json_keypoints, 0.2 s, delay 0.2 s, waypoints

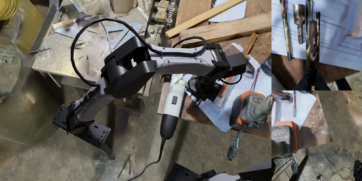R 273 -394 302, 44 2 -90, -1 -100 -2, 94. L 281 -112 50, -2 -14 -99, -14 -98 14, 7. Camera -70 -31 801, 33 17 -93, 46 -89 0
{"right": {"points": [220.0, -396.2, 409.7, 273.6, -337.4, 303.4, 272.5, -451.4, 300.9]}, "left": {"points": [284.4, -95.3, 168.5, 279.6, -124.7, 51.6, 283.3, -98.7, 47.9]}}

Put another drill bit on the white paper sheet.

{"right": {"points": [219.8, -396.1, 409.9, 273.5, -337.2, 303.6, 272.4, -451.1, 301.0]}, "left": {"points": [281.6, -104.0, 150.2, 276.5, -132.2, 33.3, 279.4, -112.7, 30.1]}}
